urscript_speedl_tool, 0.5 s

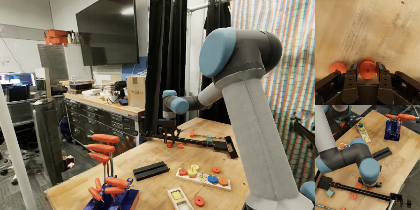R 62 430 831, 0 100 0, -96 0 30, 33. Camera 465, 0 24 97, 100 2 0

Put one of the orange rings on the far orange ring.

speedl(in_tool([-0.001, -0.001, 0.001, 0.00, 0.00, 0.00]), a=5)
rq_move(255)
